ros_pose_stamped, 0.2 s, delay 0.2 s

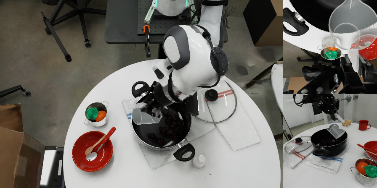R 582 -149 232, -4 -51 -86, 100 -7 0, 13. Camera 894 -162 947, -45 1 -89, 2 100 0
pose: {position: {x: 0.5816, y: -0.1494, z: 0.2317}, orientation: {x: 0.707, y: 0.657, z: -0.193, w: 0.180}}
gripper: {position: 0.0126}

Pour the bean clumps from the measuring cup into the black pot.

pose: {position: {x: 0.5053, y: -0.1736, z: 0.2502}, orientation: {x: 0.776, y: 0.629, z: -0.030, w: 0.036}}
gripper: {position: 0.0003}
